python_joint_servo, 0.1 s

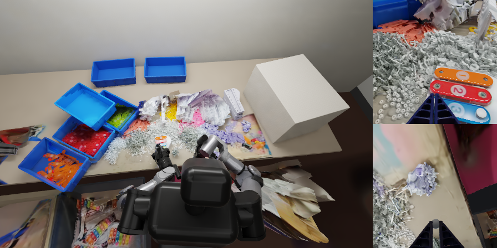R joints -44 -27 40 -99 -46 89 68, 358 -26 71, 8 18 -98, -98 20 -4, 9. L joints -15 25 -51 -91 -53 75 -12, 436 239 54, 86 41 -30, 43 -90 0, 4. Camera -49 38 1284, 48 0 -88, 4 -100 2
right.servo_j([-0.770, -0.464, 0.698, -1.725, -0.795, 1.548, 1.180])
right.gripper.move(0.009)
left.servo_j([-0.262, 0.442, -0.893, -1.581, -0.933, 1.305, -0.204])
left.gripper.move(0.004)

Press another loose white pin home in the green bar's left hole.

right.servo_j([-0.796, -0.477, 0.711, -1.734, -0.831, 1.507, 1.041])
right.gripper.move(0.000)
left.servo_j([-0.263, 0.432, -0.897, -1.542, -0.942, 1.293, -0.231])
left.gripper.move(0.003)
